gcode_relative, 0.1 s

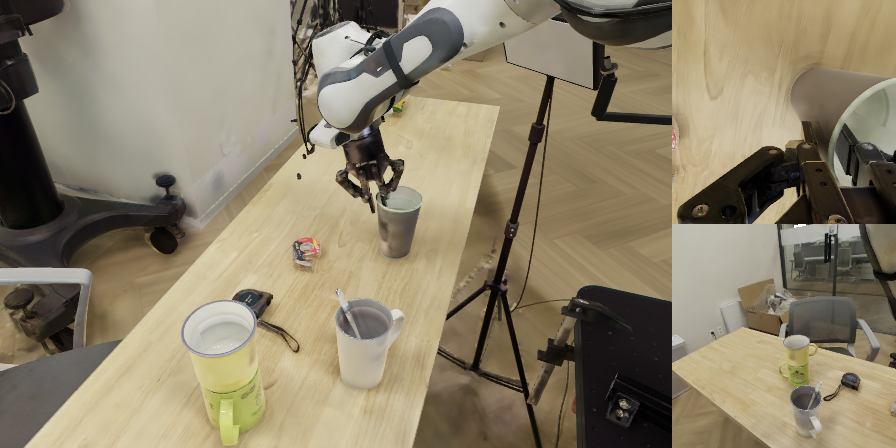R 541 -416 117, -26 -5 -96, -93 -24 27, 17. Camera 346 368 663, 27 -76 -59, -94 -34 0

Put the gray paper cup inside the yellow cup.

G91 G1 X0.0 Y0.0 Z0.0 A0.1 B0.0 C-0.2 S7.1
